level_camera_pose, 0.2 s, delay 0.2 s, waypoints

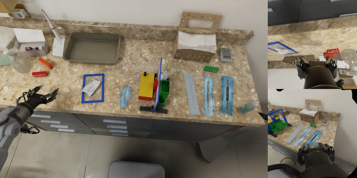R 564 683 220, -32 64 70, 91 0 42, 38. L -434 757 372, 15 52 84, -98 -2 19, 86. Camera 821, 0 90 43, 100 0 0
R641671305468564570591500542038 L392689343515552584402498519086

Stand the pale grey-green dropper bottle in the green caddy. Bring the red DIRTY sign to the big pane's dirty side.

R646671307471565571593500538038 L377692352500551586400499501087
